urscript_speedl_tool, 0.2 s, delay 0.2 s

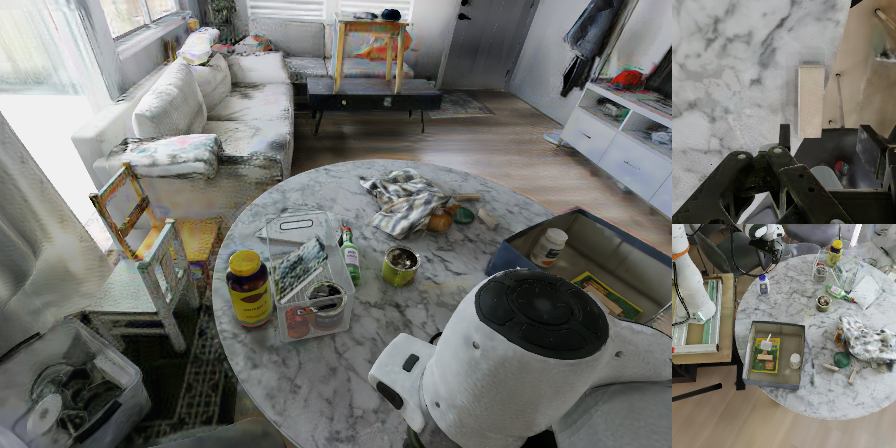R 129 505 120, -1 100 -1, 7 -1 -100, 53. Camera 601, 3 63 77, 100 -5 0

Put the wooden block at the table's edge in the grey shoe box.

speedl(in_tool([-0.010, 0.005, 0.006, 0.03, -0.02, -0.02]), a=5)
rq_move(101)
